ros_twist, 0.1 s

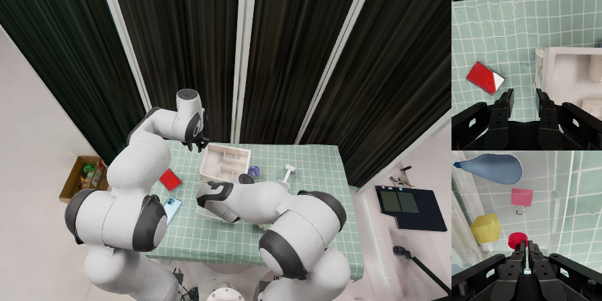R 351 61 87, 6 38 -92, -99 15 0, 3. L 532 163 279, 0 0 -100, -10 -99 0, 30. Camera -89 -6 1210, 56 3 -83, 8 -100 2

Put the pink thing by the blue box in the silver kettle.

right_twist: {linear: {x: -0.028, y: -0.165, z: 0.020}, angular: {x: -0.50, y: 0.12, z: -0.06}}
right_gripper: {position: 0.000}
left_twist: {linear: {x: 0.000, y: 0.000, z: 0.000}, angular: {x: 0.00, y: 0.00, z: 0.00}}
left_gripper: {position: 0.030}
